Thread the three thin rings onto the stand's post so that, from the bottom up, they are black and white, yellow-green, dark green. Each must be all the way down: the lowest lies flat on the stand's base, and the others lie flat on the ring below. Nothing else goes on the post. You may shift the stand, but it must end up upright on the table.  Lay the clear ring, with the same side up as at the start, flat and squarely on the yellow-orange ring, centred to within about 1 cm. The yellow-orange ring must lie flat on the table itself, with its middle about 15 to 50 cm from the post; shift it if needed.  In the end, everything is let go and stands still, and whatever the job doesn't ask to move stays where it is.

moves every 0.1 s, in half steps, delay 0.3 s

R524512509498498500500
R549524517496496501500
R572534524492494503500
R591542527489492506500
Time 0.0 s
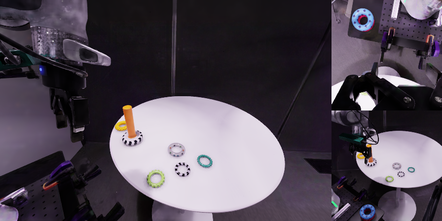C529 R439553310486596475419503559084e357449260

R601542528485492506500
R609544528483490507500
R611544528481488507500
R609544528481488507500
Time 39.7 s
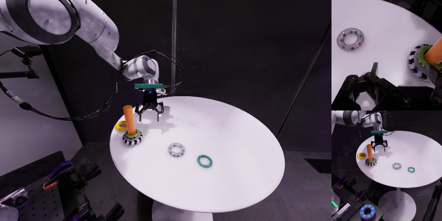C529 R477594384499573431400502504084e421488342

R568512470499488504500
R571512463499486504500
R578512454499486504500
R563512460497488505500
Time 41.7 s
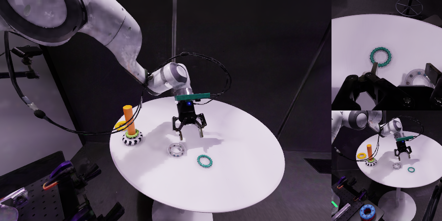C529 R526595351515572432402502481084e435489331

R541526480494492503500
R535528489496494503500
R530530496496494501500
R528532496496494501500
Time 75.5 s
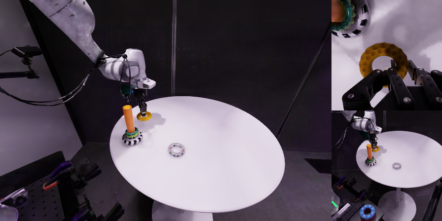C529 R464598414501600501459499591025e411466330

R588516467
R587526471
R585534473
R585538475
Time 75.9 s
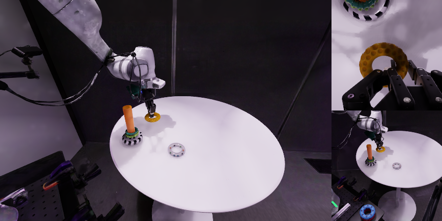C529 R477596407502600501459500591025e415467327

R580546478
R568548484
R555548490
R542542496
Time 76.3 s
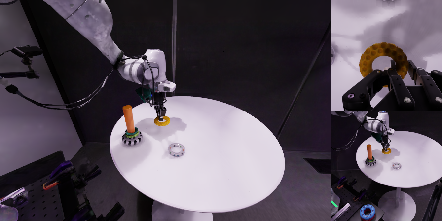C529 R490599401502600500458501591025e421470327

R527540504
R515538508
R507536509
R505534509
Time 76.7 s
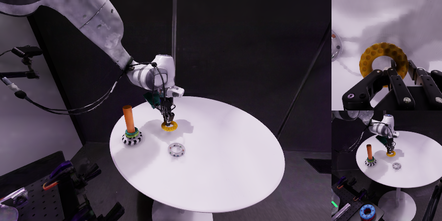C529 R499605397502600500458501591025e426475328

R505534509
R507532509
R508532511
R510530511
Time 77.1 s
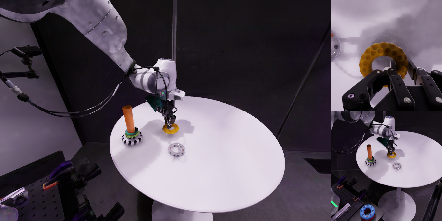C529 R500608397501600499458502591025e427477329

R508524511
R508520511
R506516511
R506514511
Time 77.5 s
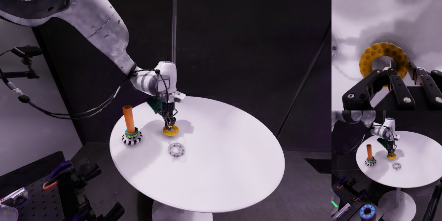C529 R500611397501600498458502591025e428479329

R506512511
R506512511
R506512511
R503510508
